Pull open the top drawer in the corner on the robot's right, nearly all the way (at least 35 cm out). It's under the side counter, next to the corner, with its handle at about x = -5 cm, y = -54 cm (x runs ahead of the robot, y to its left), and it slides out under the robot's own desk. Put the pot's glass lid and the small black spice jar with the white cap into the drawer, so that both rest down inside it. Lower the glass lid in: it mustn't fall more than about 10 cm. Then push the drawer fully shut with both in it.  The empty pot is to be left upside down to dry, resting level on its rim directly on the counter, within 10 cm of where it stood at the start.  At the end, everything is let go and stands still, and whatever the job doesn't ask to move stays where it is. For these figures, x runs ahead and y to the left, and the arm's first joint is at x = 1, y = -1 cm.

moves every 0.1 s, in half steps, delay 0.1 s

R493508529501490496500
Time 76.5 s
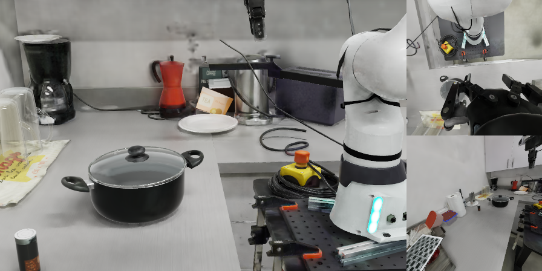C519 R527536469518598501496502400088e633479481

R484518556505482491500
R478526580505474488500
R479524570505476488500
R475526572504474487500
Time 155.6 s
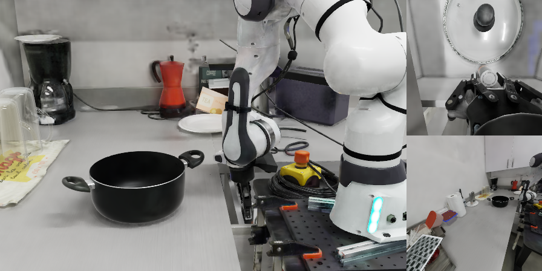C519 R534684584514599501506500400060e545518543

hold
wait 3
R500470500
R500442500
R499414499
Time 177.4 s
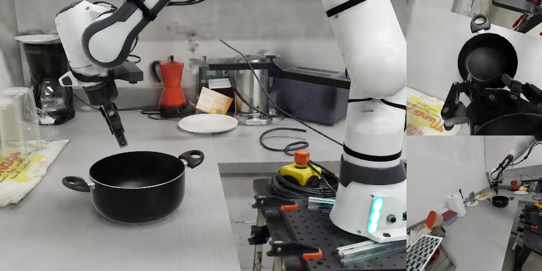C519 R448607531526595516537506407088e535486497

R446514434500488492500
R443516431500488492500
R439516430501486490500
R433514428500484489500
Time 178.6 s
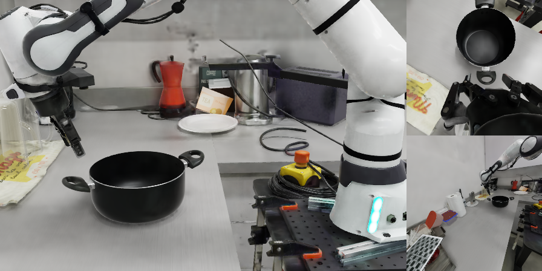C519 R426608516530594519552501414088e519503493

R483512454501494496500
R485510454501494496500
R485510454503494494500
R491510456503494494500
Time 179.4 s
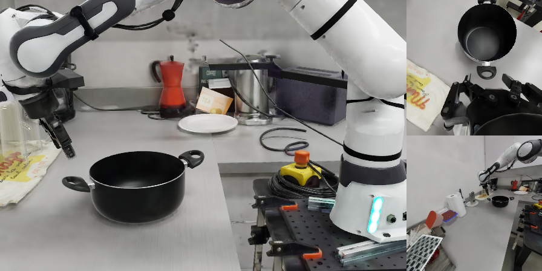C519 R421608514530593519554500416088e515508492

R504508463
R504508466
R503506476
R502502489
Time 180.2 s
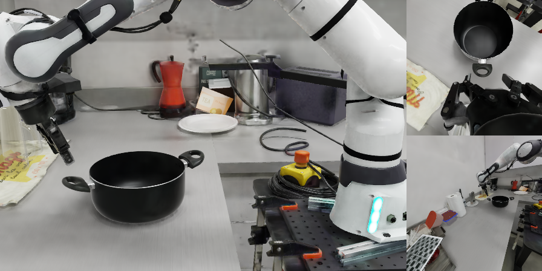C519 R422610508532593520555500417088e515509490

hold
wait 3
R503522500
R506544503500498500500
R509558505
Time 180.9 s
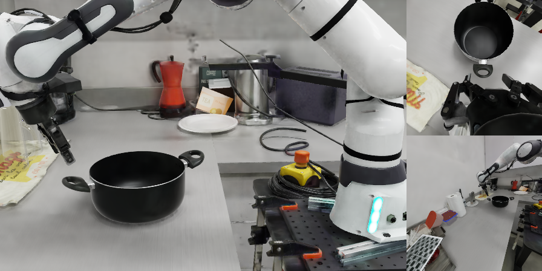C519 R422610509532592521555500416088e515509490

R509566508
R510562509
R512556511
R512550514
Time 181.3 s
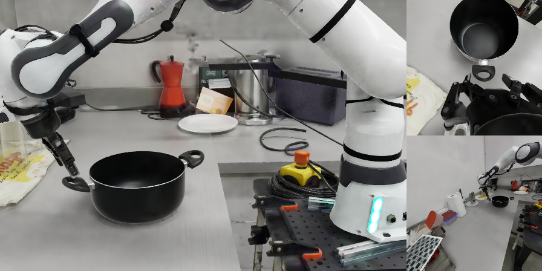C519 R424619510533592520555499416088e514511491

R512548514
R513548515
R515548514
R515550514
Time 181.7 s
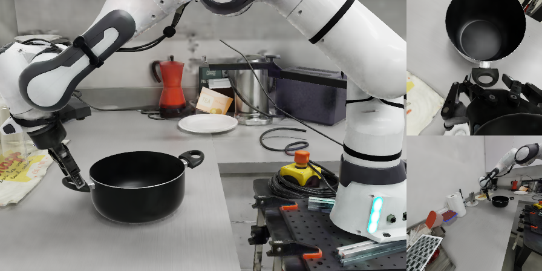C519 R426626511533592520554498416088e513512492

R515550514
R509536511
R503522508
R499510504
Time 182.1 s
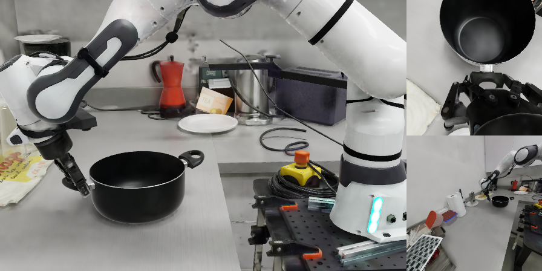C519 R428632512533592520554498416088e513513492

R497504503
R497502503502496504460
R497502503502496504460
R500502503503496503460
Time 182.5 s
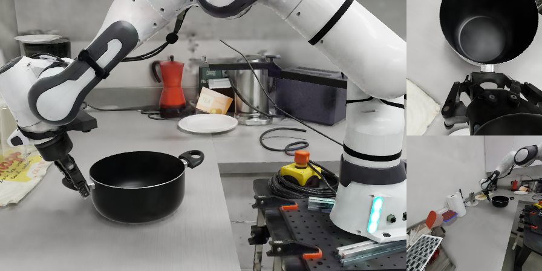C519 R428632513532592520555499416084e513514492

R500502503503498503460
R500502503501498501460
R500502503
R502502504
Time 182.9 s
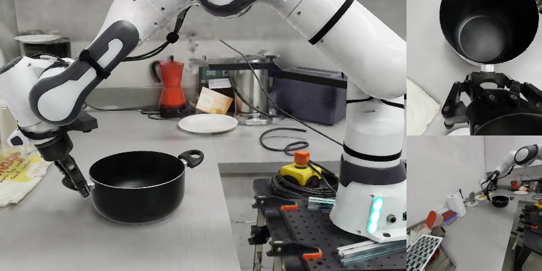C519 R428632512532593520555499417084e513513492

R500502506
R500502506
R505484507
R509466508
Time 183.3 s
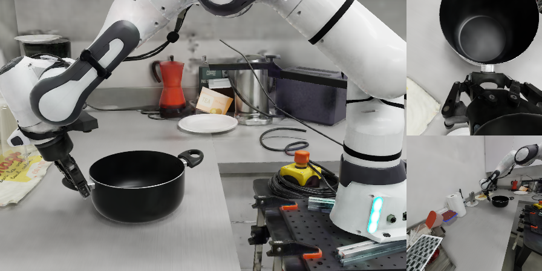C519 R428632513531593521556500417084e513512492

R515448511
R517432511
R527404512
R534382513
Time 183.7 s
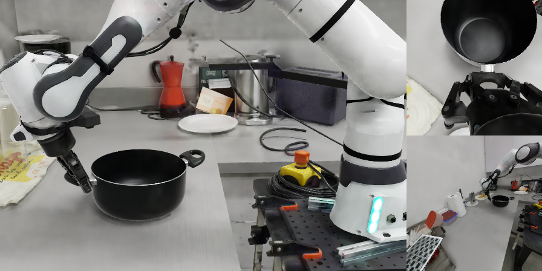C519 R429629515531593522555501417084e515510493

R542364514
R550356514
R556352511497496494490
R557354506494496495490
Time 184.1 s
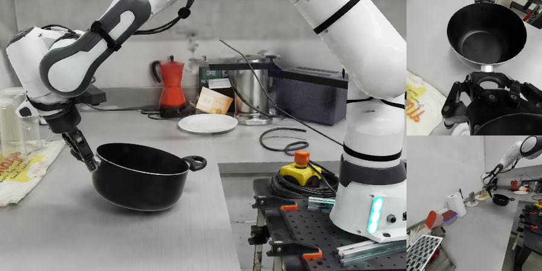C519 R432616520529593523554503416084e521500494

R557356503494496495490
R555358502494498495490
R555360499493498493490
R554360498491498495490
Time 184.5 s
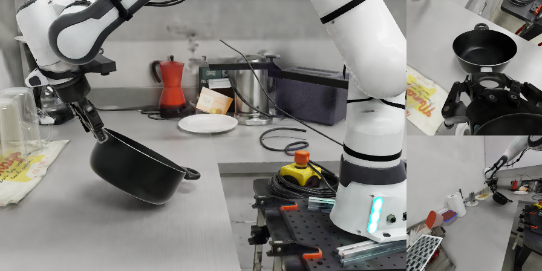C519 R438599524529593524555505417084e529490494

R551360495491498495490
R549358494490498496490
R549356494490498496490
R549354494490498496490
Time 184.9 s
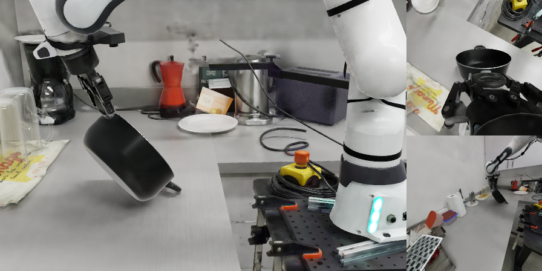C519 R443584528530592525555505417084e536484493

R539384487490498496490
R529416480488498495490
R522444474488498495490
R516460474488498495490
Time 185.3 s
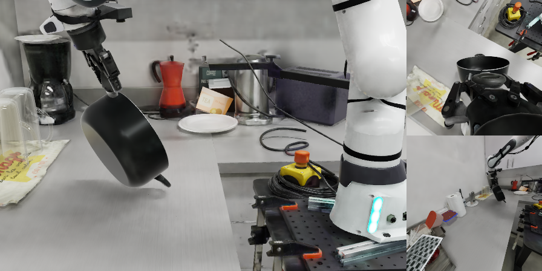C519 R447572530530592525555505417084e542479492

R512464473487498496490
R507462474489498498490
R506460479491498498490
R504464487
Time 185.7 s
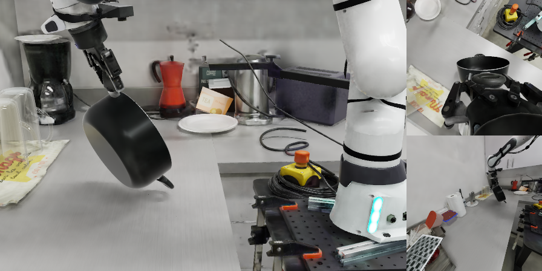C519 R448571528531592523555502417084e543479492

R500476494
R497492500
R497504503
R497510503
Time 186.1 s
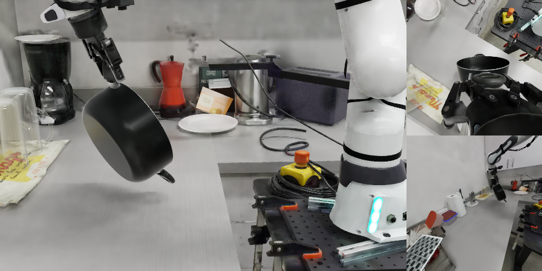C519 R449566527531593521556500417084e544478491

R497512503
R496510502
R494508500
R494504500
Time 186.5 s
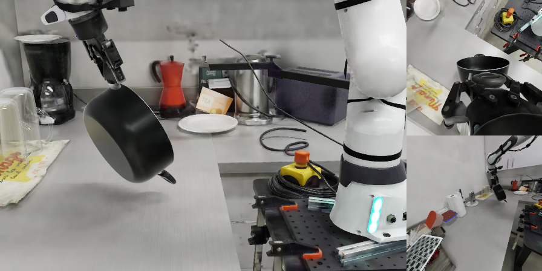C519 R449567527532593521556500417084e544478491

R494500500
R494498500
R496498502
hold
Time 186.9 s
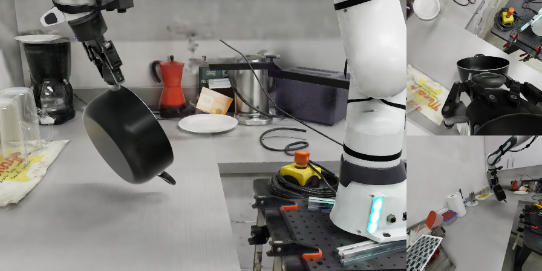C519 R449568527532593521556500417084e543478492

hold
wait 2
R488500472497494503490
R474496446496488504490
R471496440495486506490
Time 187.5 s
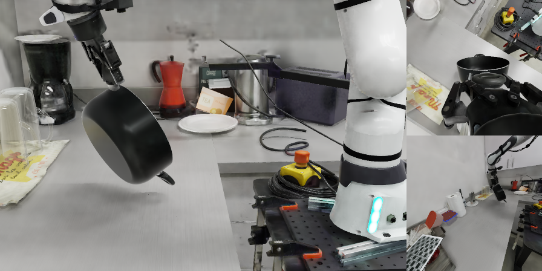C519 R448567526531593521557500418084e543478491

R464494426493482507490
R461494421493480507490
R469496433495482506490
R467494429493482507490
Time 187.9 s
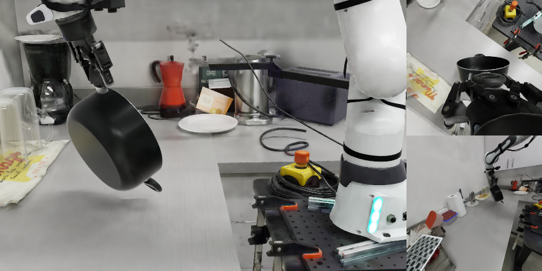C519 R443567515527594521563500422084e543478489

R464496426492480506490
R468496438492484506490
R465496432492482506490
R460496425492480506490
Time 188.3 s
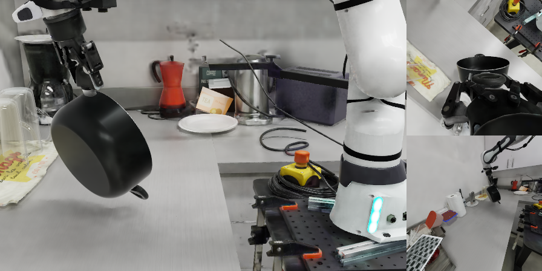C519 R439566505522595521569499428084e542478487

R465498435492482506490
R462498427492482506490
R460496422492480506490
R463498434493484507490
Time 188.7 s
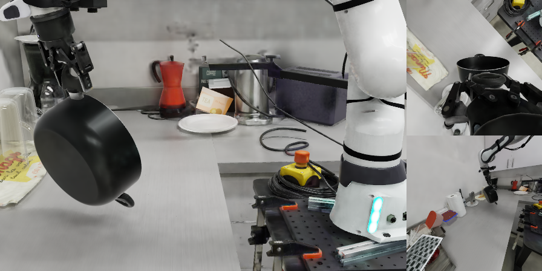C519 R434565494518596520576499434084e541479485

R460496428493482507490
R457496422490480507490
R462496432492482506490
R459496427490482507490
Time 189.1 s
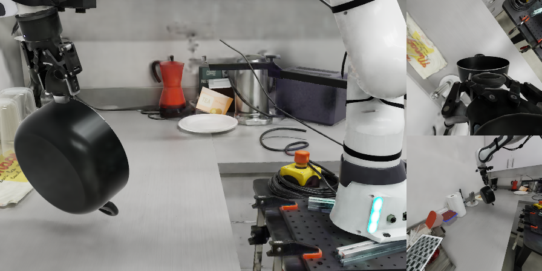C519 R430564484514597519581499441084e539480484

R456496421490480507490
R460498431492482506490
R470510450485488511490
R479524470479494514490
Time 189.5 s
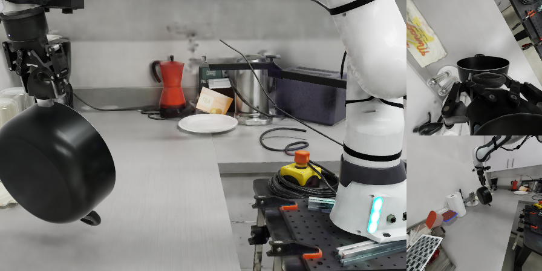C519 R425564474510598516586500448084e536482482

R487532485472496515490
R497536494470498518490
R507532498470498518490
R515524498470498518490
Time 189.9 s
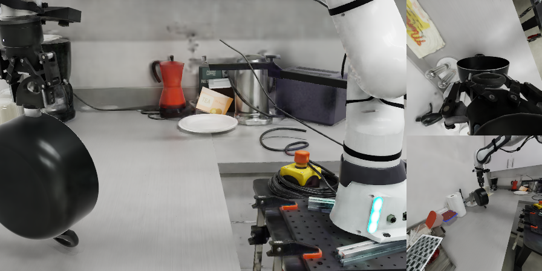C519 R420569471503600504586499450084e537482484

R527512503471500520490
R536516511471500520490
R545516525472500518490
R550516538472500518490
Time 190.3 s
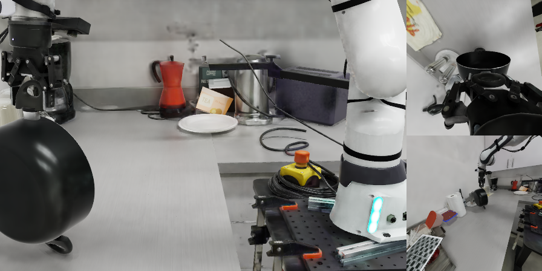C519 R419569471494599487587499450084e541479487

R557518550474500517490
R563518558477502517490
R569518569483502512490
R574518576489502509490
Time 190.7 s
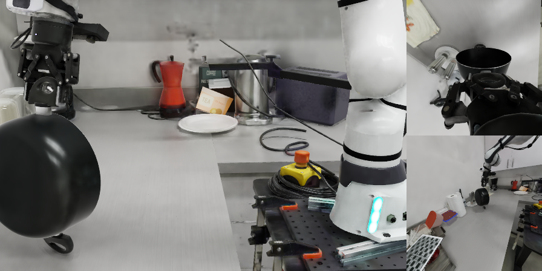C519 R423569478486595473587499451084e548475490

R577518582497502506490
R577518582
R563518558
R560516553
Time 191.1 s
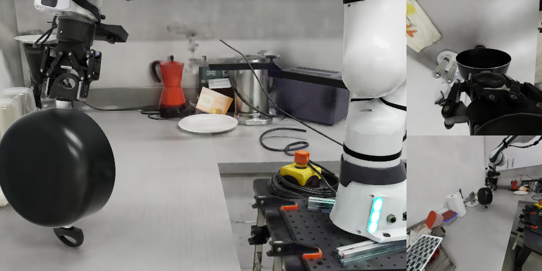C519 R430569490484594470587499451084e554473491

R557516550
R556516549
R550516543
R548516539
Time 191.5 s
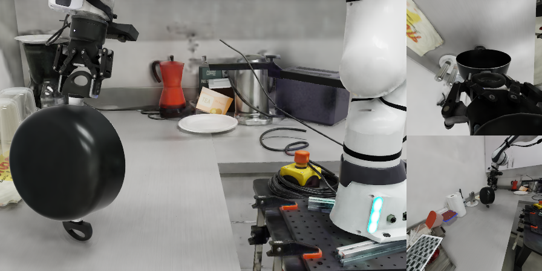C519 R434569497483594471587500451084e557471491

R547518532
R545518528
R543518524
R543518524
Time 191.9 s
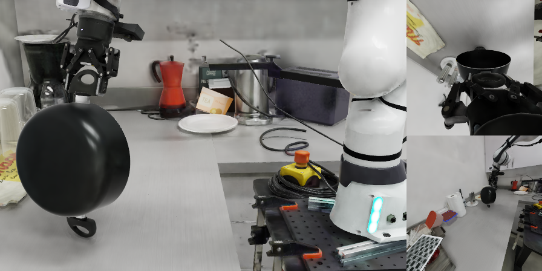C519 R436569501482594471587501451084e558471491

R543518524
R543520524
R542520522
R539518517
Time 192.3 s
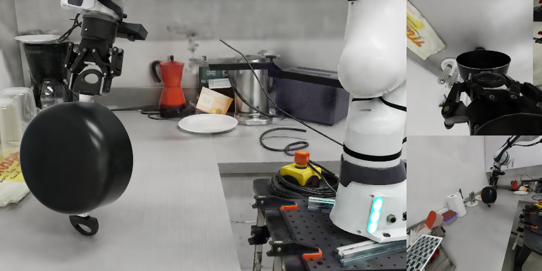C519 R438570504482594471587501451084e559471491

R536518511
R534518507
R533518506
R533518506
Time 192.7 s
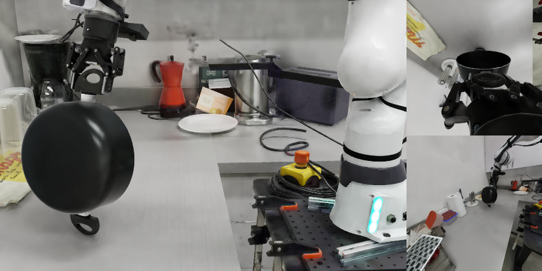C519 R438570505482594471587501451084e559470491

R531518504
R524518500
R517516496
R508516494
